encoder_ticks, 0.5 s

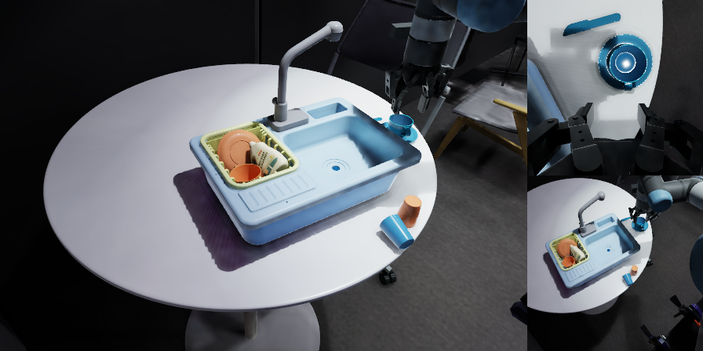R joints -209 -56 82 -116 -92 2, 667 -224 114, -2 -3 -100, -51 -86 3, 51. Camera 314 459 507, 60 -46 -65, -61 -79 1
-328,1414,2978,725,1001,2069,51

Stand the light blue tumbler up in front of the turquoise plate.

-225,1231,3193,684,944,2136,51
